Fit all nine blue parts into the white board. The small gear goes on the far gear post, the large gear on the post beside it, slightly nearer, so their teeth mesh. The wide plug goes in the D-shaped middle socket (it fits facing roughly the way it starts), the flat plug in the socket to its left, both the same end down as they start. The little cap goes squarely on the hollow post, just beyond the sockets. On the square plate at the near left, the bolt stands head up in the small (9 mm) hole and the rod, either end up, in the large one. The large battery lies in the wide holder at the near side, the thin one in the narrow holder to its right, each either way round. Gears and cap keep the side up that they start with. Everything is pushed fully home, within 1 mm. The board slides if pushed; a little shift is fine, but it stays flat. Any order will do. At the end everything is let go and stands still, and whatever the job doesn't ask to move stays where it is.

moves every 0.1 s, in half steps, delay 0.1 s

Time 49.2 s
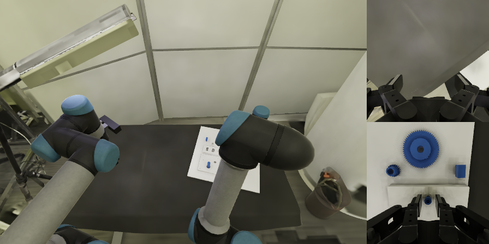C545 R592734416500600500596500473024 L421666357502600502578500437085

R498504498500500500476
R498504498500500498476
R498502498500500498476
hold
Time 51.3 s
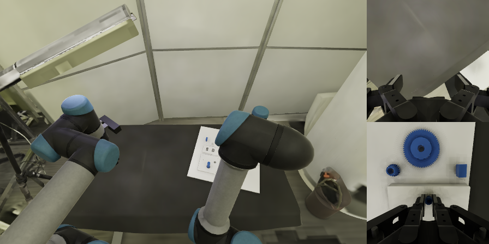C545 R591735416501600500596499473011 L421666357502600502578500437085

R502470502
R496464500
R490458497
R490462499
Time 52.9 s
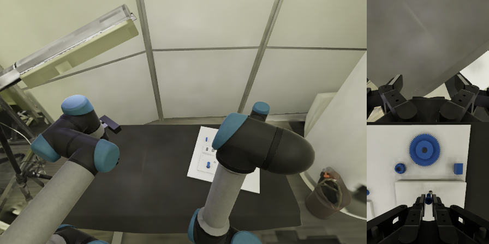C545 R590728415501600500596499473011 L421666357502600502578500437085

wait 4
R468504492
R389506473
R293512440
R307510442
R255514407
R250516385
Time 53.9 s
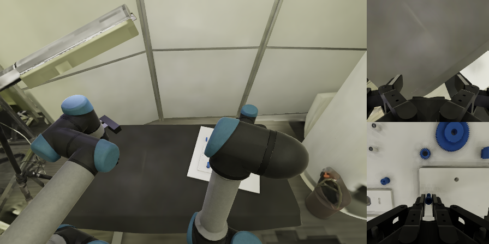C545 R572729411500600500596500473011 L421666357502600502578500437085

R301514402
R335512408
R396508436
R438504458
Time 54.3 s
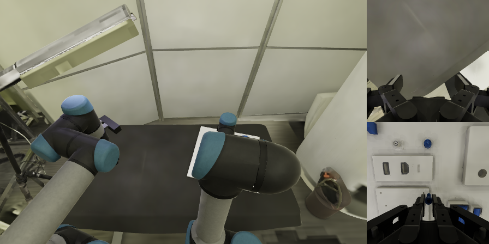C545 R547730399500600500596500473011 L421666357502600502578500437085

R467502476
R483502487
R492500494
R496500496
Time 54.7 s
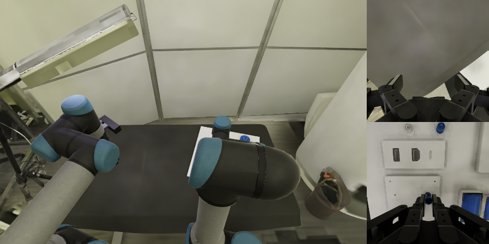C545 R541731396500600500596500473011 L421666357502600502578500437085

R498500498
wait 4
R500502500
R500504500
R500506500
R500508498
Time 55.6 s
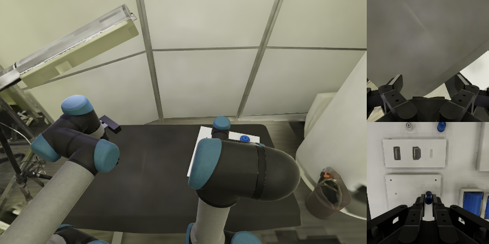C545 R541731395501600500596499473011 L421666357502600502578500437085

R500510498
R500510498
R500510498
R500510498
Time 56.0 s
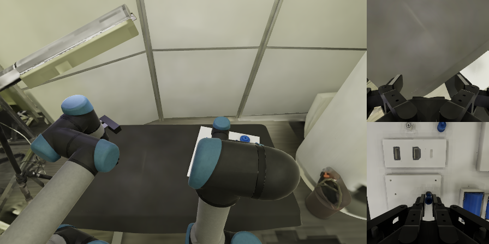C545 R541731395501600501596499473011 L421666357502600502578500437085

R500510498
R500510498
R500508498
R500508498
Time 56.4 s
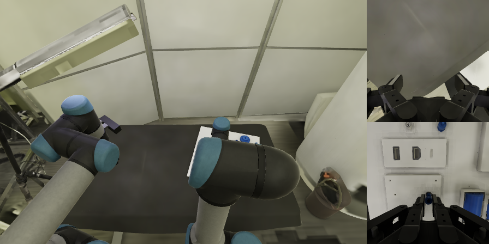C545 R541732395501600501596499473011 L421666357502600502578500437085

R500508498
R500508498
R500508498
R500506500
R500504500
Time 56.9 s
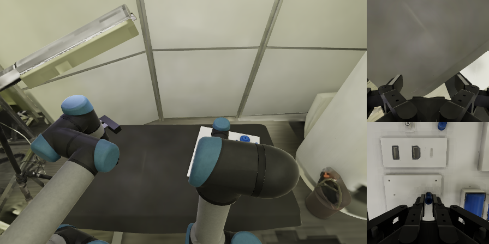C545 R541733395501600500596499473011 L421666357502600502578500437085

R500504500
R500504500
R500504500
R500504500
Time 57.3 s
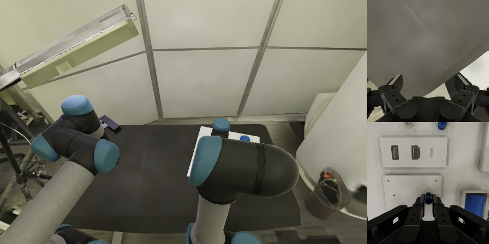C545 R541733395501600500596499473011 L421666357502600502578500437085

R500504500
hold
hold
hold
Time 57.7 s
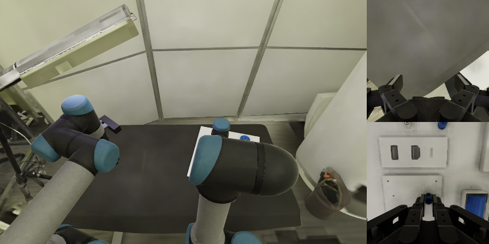C545 R541734395501600500596499473011 L421666357502600502578500437085

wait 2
R500500500
R500502500
hold
R500504500
R500506500
R500508500
R500508500
R500506500
R500506500
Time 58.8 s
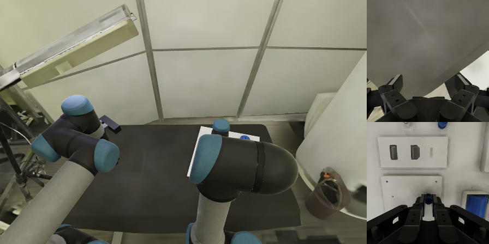C545 R541735395501600500596499473011 L421666357502600502578500437085

R500504500
R500502500498500500514
R500502500498500500509
R500502500498500500509
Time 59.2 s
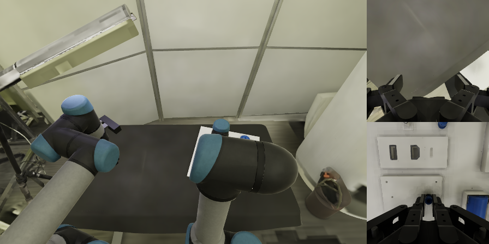C545 R541735395501600500596499473011 L421666357502600502578500437085

R500502500500500500509
R500502500500500500506
hold
hold
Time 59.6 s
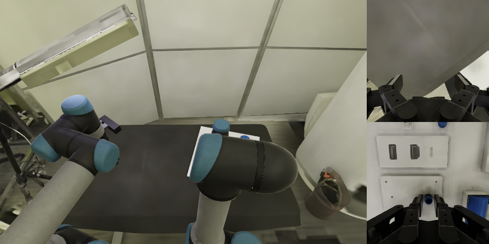C545 R541736395501600500596499473020 L421666357502600502578500437085

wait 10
R500496500
R500494500
R500484500
R500476500
R502468504500500500505
R504462508500500500505
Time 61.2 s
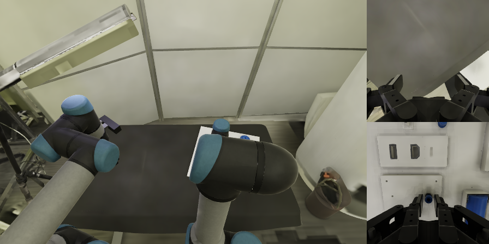C545 R541735395501600500596499473020 L421666357502600502578500437085

R504468508500500500505
R504476508500500500505
R502484506
R502490506
